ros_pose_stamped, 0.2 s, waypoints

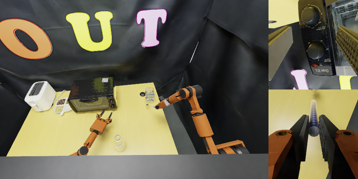R 524 -179 190, 36 20 -91, 49 -87 0, 13. L 527 204 110, 92 -23 -31, 29 94 17, 54. Base. Camera 56 0 919, 66 -1 -75, -1 -100 0
right_pose: {position: {x: 0.5245, y: -0.1793, z: 0.1897}, orientation: {x: -0.946, y: -0.248, z: -0.203, w: 0.052}}
right_gripper: {position: 0.0126}
left_pose: {position: {x: 0.5266, y: 0.2035, z: 0.1099}, orientation: {x: 0.169, y: 0.791, z: -0.018, w: 0.587}}
left_gripper: {position: 0.0537}
base: {forward: 0.0000, left: 0.0000, turn_left: 0.000}

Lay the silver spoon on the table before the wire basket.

right_pose: {position: {x: 0.5125, y: -0.1809, z: 0.1383}, orientation: {x: -0.949, y: -0.237, z: -0.203, w: 0.048}}
right_gripper: {position: 0.0059}
left_pose: {position: {x: 0.5275, y: 0.2041, z: 0.1099}, orientation: {x: 0.168, y: 0.792, z: -0.015, w: 0.587}}
left_gripper: {position: 0.0557}
